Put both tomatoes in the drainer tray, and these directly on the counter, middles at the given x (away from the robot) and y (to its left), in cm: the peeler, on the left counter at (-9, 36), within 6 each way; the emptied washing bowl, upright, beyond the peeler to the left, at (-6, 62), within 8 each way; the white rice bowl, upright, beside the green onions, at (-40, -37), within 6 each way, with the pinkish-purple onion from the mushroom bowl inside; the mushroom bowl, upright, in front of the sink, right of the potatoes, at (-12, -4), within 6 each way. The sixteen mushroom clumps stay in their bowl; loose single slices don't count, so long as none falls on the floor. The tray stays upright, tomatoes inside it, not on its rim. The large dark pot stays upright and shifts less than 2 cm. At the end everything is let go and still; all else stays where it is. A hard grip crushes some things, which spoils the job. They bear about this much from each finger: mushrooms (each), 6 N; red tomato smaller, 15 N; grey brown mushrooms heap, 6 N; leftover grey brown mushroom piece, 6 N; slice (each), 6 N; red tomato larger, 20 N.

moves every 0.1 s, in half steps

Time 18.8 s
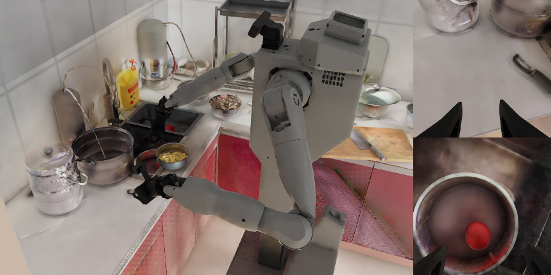C534 R432810695466594507500492600079e545730738 L433768549435558549560501580037e570761494

R534624467507504474500e462532444
R534608477507506475500
R519574492506508483500
R516558498505506485500
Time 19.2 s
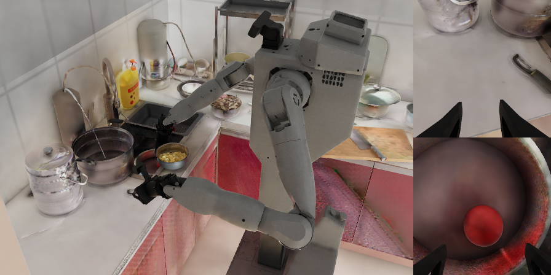C534 R440831693482598513502487599079e540737729 L433768549435558549560501580037e570761494

R513540499503506490500
R511534500503504492500
R511526500501502493500
R512522502501502493500e490498491
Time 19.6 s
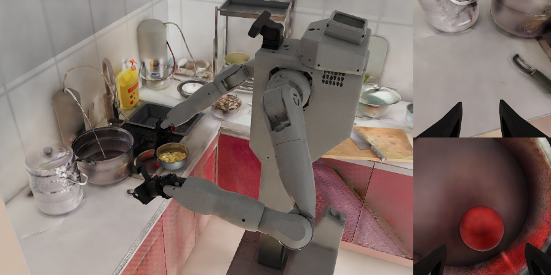C534 R440835693487598515504485599079e538738726 L433768549435558549560501580037e570761494

R509514501e492496497
hold
R496498500
R496496500
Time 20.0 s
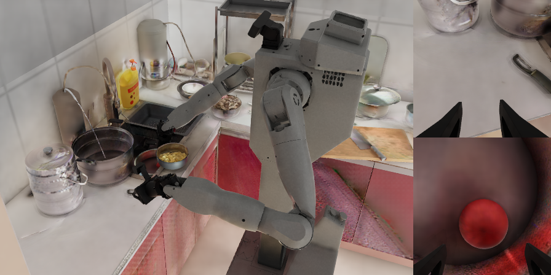C534 R443838693490598515504485599079e538739725 L433768549435558549560501580037e570761494

hold
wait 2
R497514493498506496500
R497530486497512493500
R496548491498510494500
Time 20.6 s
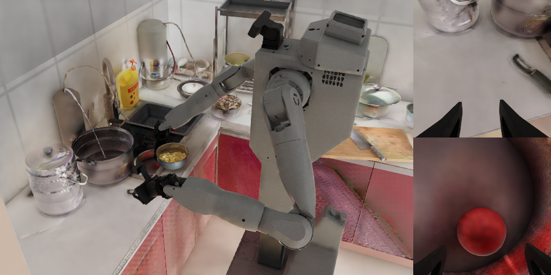C534 R439839694491598515509485598079e536740722 L433768549435558549560501580037e570761494

R502562495
R510564503
R510556509
R501536508499502498495
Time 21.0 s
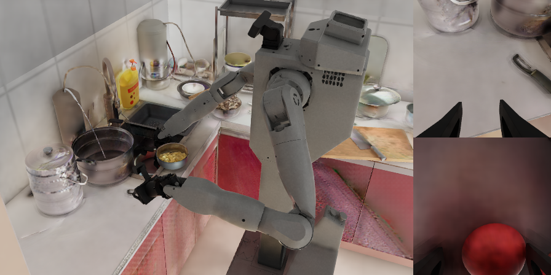C534 R440850693493599515509486599078e534743715 L433768549435558549560501580037e570761494

R500524511502502499495
R502514506502500499495e506514489
R504508498500500500495e506512493
R509508494497500499495
